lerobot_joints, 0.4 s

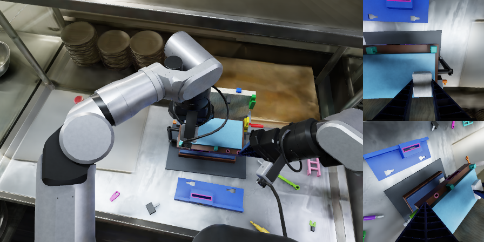R joints -96 -71 77 -97 56 -58 -30, 416 -63 169, 0 58 -82, 29 78 55, 0. L joints -120 43 -97 -60 -60 -87 45, 471 100 188, -3 1 -100, -6 100 1, 34. Camera 95 54 851, 50 10 -86, 19 -98 0
{"right_j1.pos": -95.7, "right_j2.pos": -71.0, "right_j3.pos": 76.6, "right_j4.pos": -97.4, "right_j5.pos": 56.3, "right_j6.pos": -57.8, "right_j7.pos": -29.6, "right_grip.pos": 0, "left_j1.pos": -119.8, "left_j2.pos": 43.0, "left_j3.pos": -97.4, "left_j4.pos": -59.7, "left_j5.pos": -59.5, "left_j6.pos": -86.6, "left_j7.pos": 44.9, "left_grip.pos": 33}

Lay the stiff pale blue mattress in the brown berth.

{"right_j1.pos": -95.7, "right_j2.pos": -71.0, "right_j3.pos": 76.6, "right_j4.pos": -97.3, "right_j5.pos": 56.3, "right_j6.pos": -57.8, "right_j7.pos": -29.6, "right_grip.pos": 0, "left_j1.pos": -118.8, "left_j2.pos": 41.9, "left_j3.pos": -97.5, "left_j4.pos": -57.8, "left_j5.pos": -59.4, "left_j6.pos": -86.9, "left_j7.pos": 46.0, "left_grip.pos": 0}
